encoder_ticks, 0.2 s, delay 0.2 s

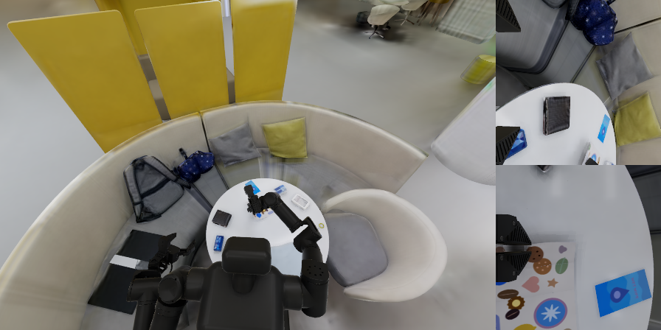R joints -50 -16 49 -78 -100 69 -61, 508 -10 66, 31 14 -94, 43 -90 1, 8. L joints 61 10 48 -153 29 36 -31, 271 344 171, 79 -21 -58, -27 -96 -1, 108. Camera -106 -21 1284, 63 4 -77, 6 -100 0
1476,1869,2609,1159,910,2829,1359,8,2746,2164,2591,302,2373,2459,1690,108

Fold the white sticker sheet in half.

1371,1797,2619,1157,812,2912,1332,0,2746,2164,2591,302,2373,2459,1690,108
